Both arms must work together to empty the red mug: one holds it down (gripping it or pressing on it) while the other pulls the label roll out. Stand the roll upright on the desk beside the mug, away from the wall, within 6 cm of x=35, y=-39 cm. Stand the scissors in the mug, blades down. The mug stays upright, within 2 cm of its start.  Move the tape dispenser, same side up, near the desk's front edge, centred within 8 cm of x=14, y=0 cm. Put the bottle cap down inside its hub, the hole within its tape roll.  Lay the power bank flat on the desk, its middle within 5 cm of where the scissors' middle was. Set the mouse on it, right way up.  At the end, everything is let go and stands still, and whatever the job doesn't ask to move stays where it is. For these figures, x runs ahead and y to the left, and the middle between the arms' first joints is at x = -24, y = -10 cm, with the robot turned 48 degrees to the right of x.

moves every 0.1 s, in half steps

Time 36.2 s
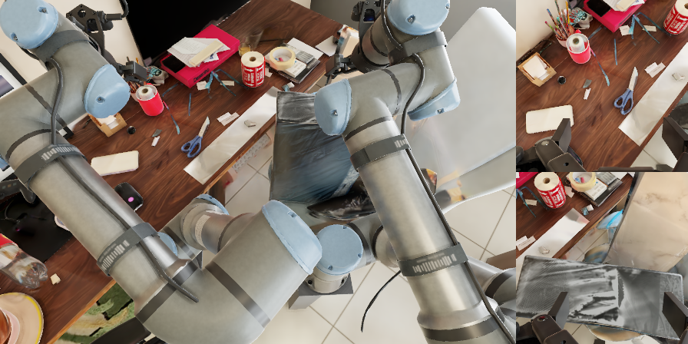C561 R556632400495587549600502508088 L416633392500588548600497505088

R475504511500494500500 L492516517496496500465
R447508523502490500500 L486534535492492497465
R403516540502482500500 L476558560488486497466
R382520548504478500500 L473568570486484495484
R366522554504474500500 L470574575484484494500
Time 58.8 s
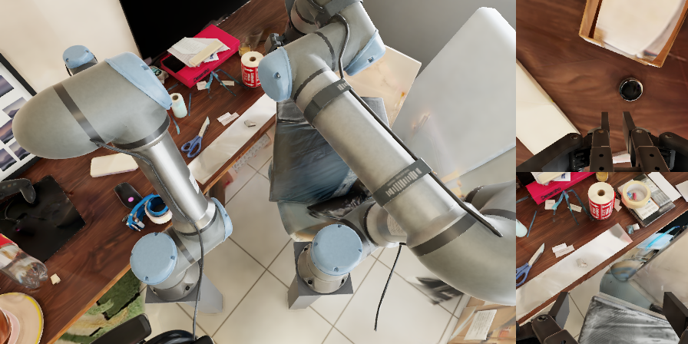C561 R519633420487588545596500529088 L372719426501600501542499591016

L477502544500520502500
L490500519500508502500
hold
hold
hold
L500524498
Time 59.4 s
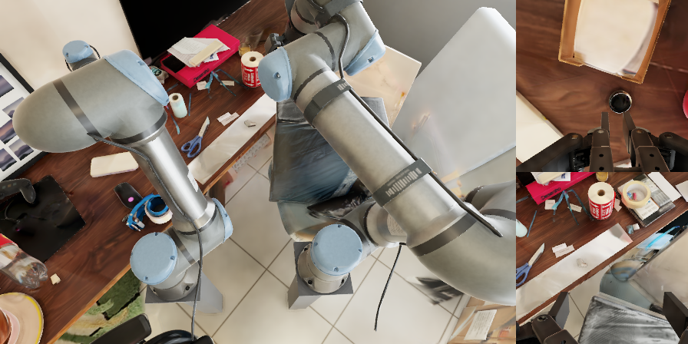C561 R519633420487588545596500529088 L370720430500600500548500588016

L502548498
L502570498
L500570500
L500554500
L500534500
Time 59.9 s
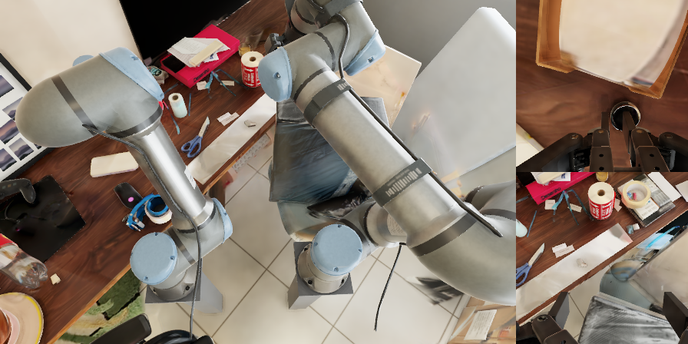C561 R519633420487588545596500529088 L370732430500600501548500588016

L500520498
L500518498
L500510498500500498484
L500504500500500500484
L500500500500500500485
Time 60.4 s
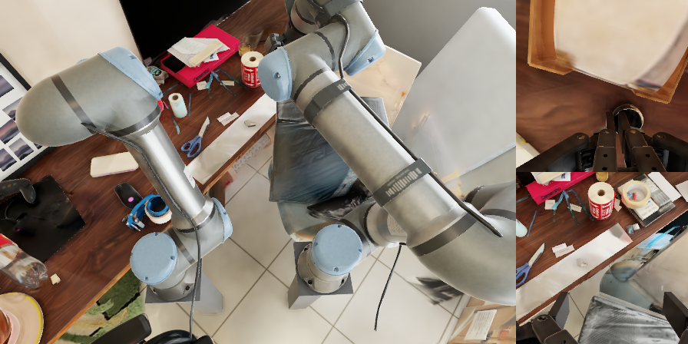C561 R519633420487588545596500529088 L370735430500600501548499588007

L500500500500500500493
L500476496500500500493
L503450494500500500493
L520428460
L540428428
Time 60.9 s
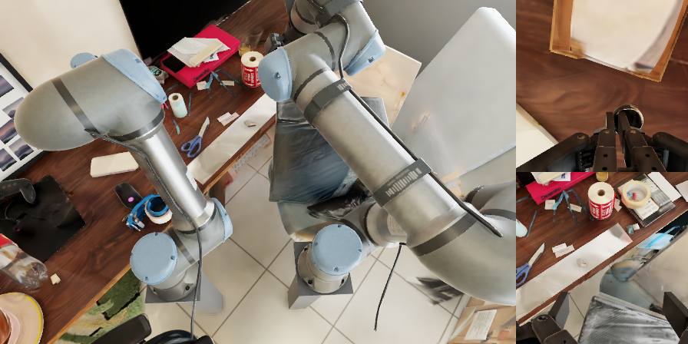C561 R519633420487588545596500529088 L372728428500600500548500588007

L557448393
L562466388
L565482380
L564484382
L565488380
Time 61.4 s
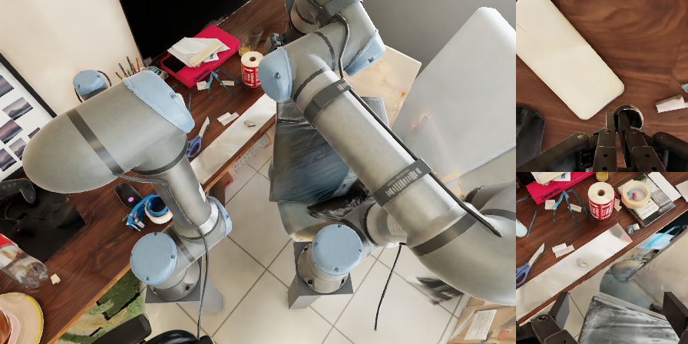C561 R519633419487588545596500529088 L388720399500600500548500588007

L564488382
L565488380
L565488380
L565488380
L565490380
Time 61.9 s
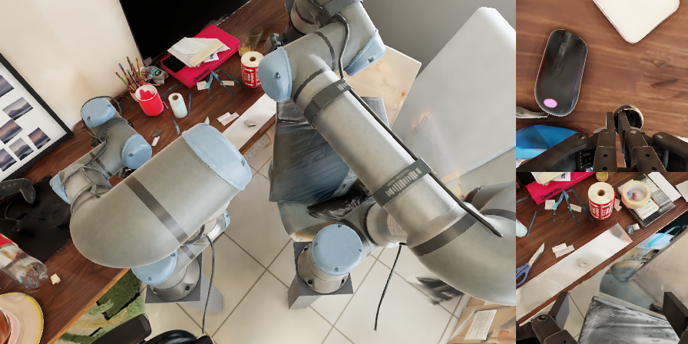C561 R519633419487588545596500529088 L401718374500600500548500588007

L564490382
L564490382
L552490405
L540494426
L520496462
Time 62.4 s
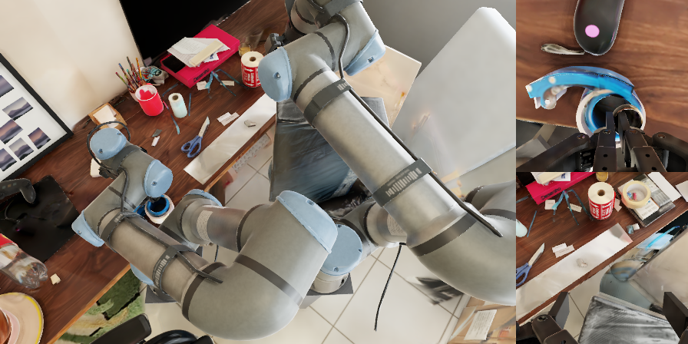C561 R519633419487588545596500529088 L415716350500600501548499588007

L508498483
hold
hold
hold
L500514502
L500528502
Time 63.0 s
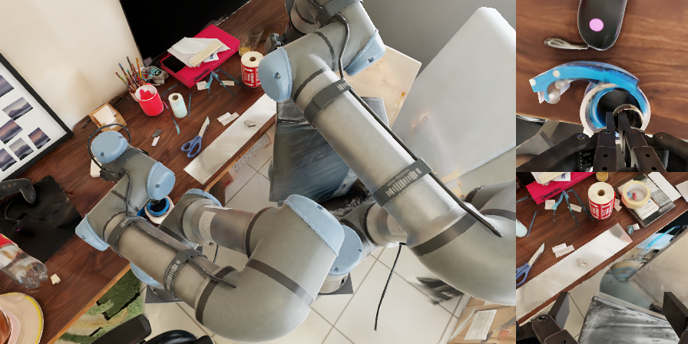C561 R519633419487588545596500529088 L415716349500600501548499588007

L502532502
L500526500
L500522500
L500522500
L500522500
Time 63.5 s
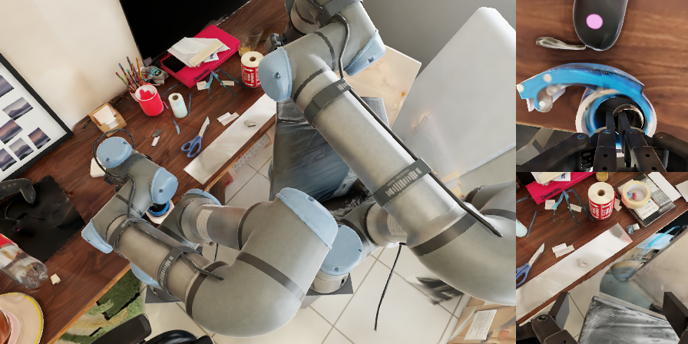C561 R519633419487588545596500529088 L415723349500600501548500588007

L500524500
L500528500
L500528500
L502528500
L502528500
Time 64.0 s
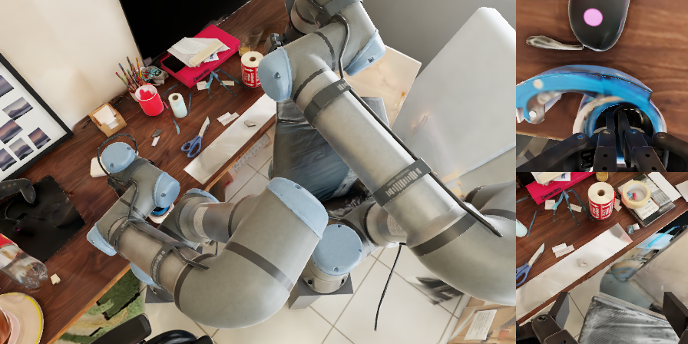C561 R519633419487588545596500529088 L415728349500600501548500588007

L502518500
L500508500
L500500500500500500514
hold
hold
